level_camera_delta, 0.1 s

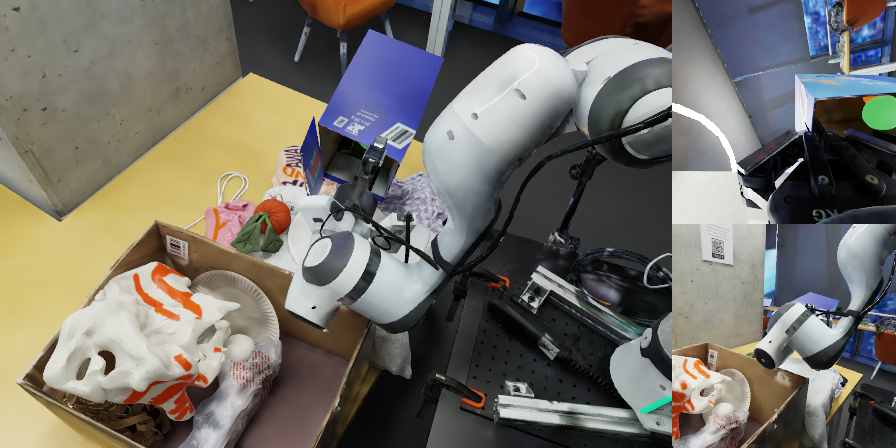R 80 596 668, 37 -23 90, -11 95 29, 7. Camera 1010, 0 78 63, 100 0 0

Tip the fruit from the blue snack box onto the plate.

R497500512490503496493
